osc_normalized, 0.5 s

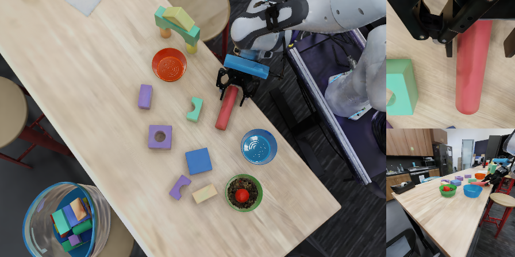R 396 -162 26, 55 53 -64, -69 72 1, 66. Camera 668 71 1243, -9 -17 -98, -88 47 0

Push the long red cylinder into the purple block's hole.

[0.004, -0.002, -0.004, -0.006, -0.002, -0.001, 0.40]
